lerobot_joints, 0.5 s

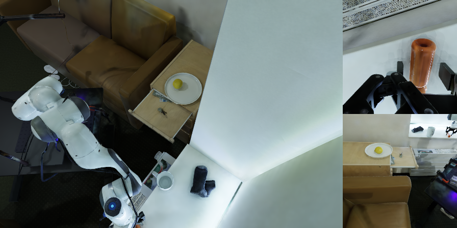R joints -38 48 -16 -95 23 156 -10, 438 -592 90, 13 -21 -97, 86 52 0, 55. Camera 626 -601 1354, 2 46 -89, 100 -6 -1
{"j1.pos": -38.2, "j2.pos": 48.4, "j3.pos": -15.9, "j4.pos": -95.1, "j5.pos": 22.5, "j6.pos": 156.4, "j7.pos": -9.5, "grip.pos": 63}

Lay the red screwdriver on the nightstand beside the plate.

{"j1.pos": -38.5, "j2.pos": 49.1, "j3.pos": -15.6, "j4.pos": -94.7, "j5.pos": 22.7, "j6.pos": 158.1, "j7.pos": -10.6, "grip.pos": 2}
